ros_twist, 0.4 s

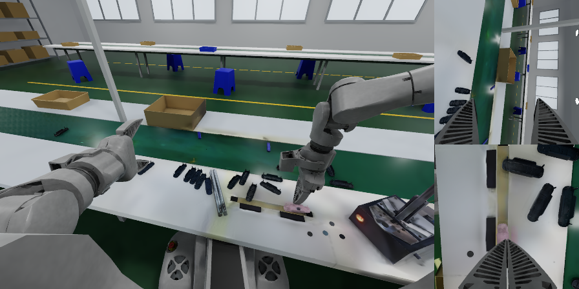R 153 -257 41, -2 1 -100, 98 -20 -2, 0. L 186 251 277, 94 0 -33, 33 3 94, 119. Base. Camera -236 26 577, 81 1 -59, 1 -100 0

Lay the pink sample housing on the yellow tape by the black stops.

right_twist: {linear: {x: -0.016, y: -0.002, z: 0.000}, angular: {x: -0.08, y: -0.02, z: 0.11}}
right_gripper: {position: 0.042}
left_twist: {linear: {x: 0.000, y: 0.000, z: 0.000}, angular: {x: 0.00, y: 0.00, z: 0.00}}
left_gripper: {position: 0.119}
cmd_vel: {linear: {x: 0.000, y: 0.000}, angular: {z: 0.000}}
